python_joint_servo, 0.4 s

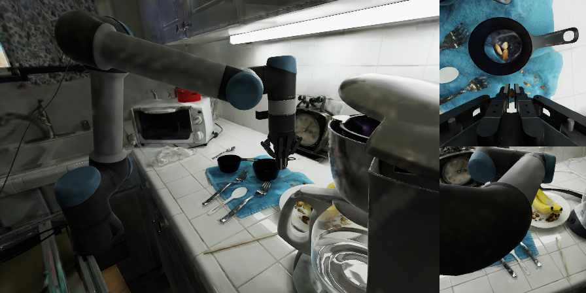R joints -219 -75 95 -111 -93 -112, 532 -273 83, -2 -6 -100, 96 -29 0, 7. Camera 68 -681 402, 48 79 -39, 83 -55 -8
arm.servo_j([-3.817, -1.308, 1.650, -1.939, -1.629, -1.953])
arm.gripper.move(0.007)

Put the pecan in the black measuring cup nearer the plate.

arm.servo_j([-3.791, -1.336, 1.682, -1.929, -1.604, -1.871])
arm.gripper.move(0.000)
